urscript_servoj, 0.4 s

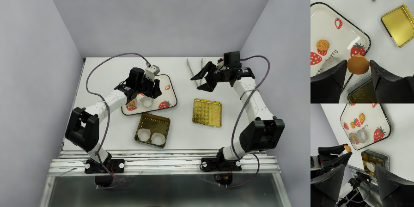R joints 3 87 84 -49 -32 47, 356 -173 255, 48 55 -68, -34 -60 -73, 60. L joints -30 93 67 -9 20 -5, 361 28 174, 49 -68 -54, -67 -69 27, 42. Camera -169 45 952, 50 -1 -86, -1 -100 0
servoj([0.0451, 1.5239, 1.4589, -0.8521, -0.5546, 0.8235]) # right
rq_move(71) # right
servoj([-0.5225, 1.6162, 1.1676, -0.1638, 0.3452, -0.0800]) # left
rq_move(127) # left

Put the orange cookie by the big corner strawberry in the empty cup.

servoj([0.1090, 1.6552, 1.4667, -0.7473, -0.8986, 0.9956]) # right
rq_move(72) # right
servoj([-0.4512, 1.4858, 0.8329, 0.4677, 0.5133, -0.3454]) # left
rq_move(168) # left
